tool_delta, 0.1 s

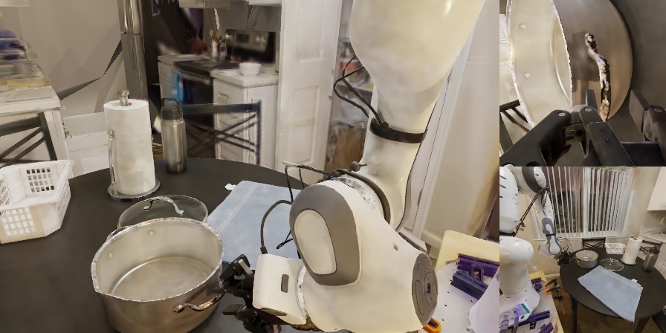R -42 446 436, -64 57 52, 44 82 -35, 36. Camera 539, 0 41 91, 100 0 0

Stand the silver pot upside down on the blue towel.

R498495513506499500499
